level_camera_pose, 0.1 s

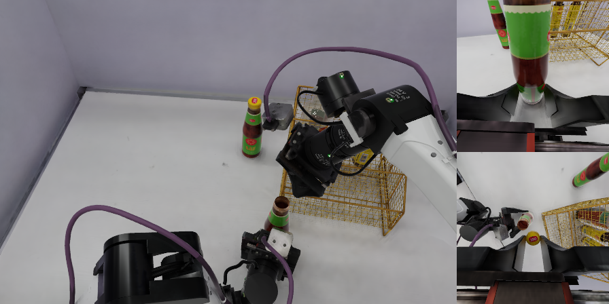R 132 549 383, -48 85 23, 46 2 89, 33. L 99 733 363, 33 5 94, 94 1 -34, 53. Camera 777, 0 77 64, 100 0 0
R533637346452585523546502589033 L525683341533505594594501466053

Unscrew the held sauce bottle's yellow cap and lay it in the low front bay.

R536637349458583537567501575000 L524684341533506594594502466013
